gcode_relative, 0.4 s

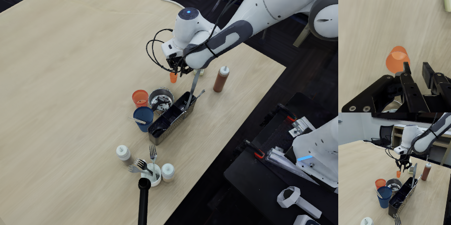R 638 115 79, 5 3 -100, -93 -37 -6, 24. Camera 211 593 921, 32 -32 -89, -69 -72 0

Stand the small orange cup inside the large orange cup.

G91 G1 X-0.9 Y0.1 Z-7.5 A-0.3 B-0.1 C0.0 S23.8
